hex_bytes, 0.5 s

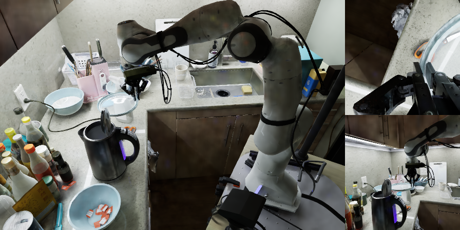R -173 602 888, 2 100 -5, -89 0 -46, 12. Camera 984, 0 62 78, 100 0 0

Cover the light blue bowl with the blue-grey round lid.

A615E86C17FB803844FEC
